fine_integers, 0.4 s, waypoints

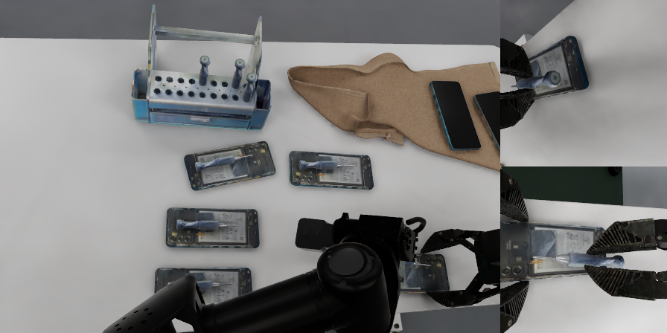R 308 -271 6, 4 55 -84, 100 -5 1, 74. L 321 -204 60, 2 -56 -83, 96 -22 18, 13. Camera 152 207 889, 38 -16 -91, -6 -99 15
30842,-27104,635,-19413,-18613,-5926,7364,32060,-20413,5957,20884,15747,-4543,1344

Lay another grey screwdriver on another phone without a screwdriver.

30831,-27102,594,-19446,-18611,-5876,5516,31380,-21143,4563,19898,16521,-4580,0
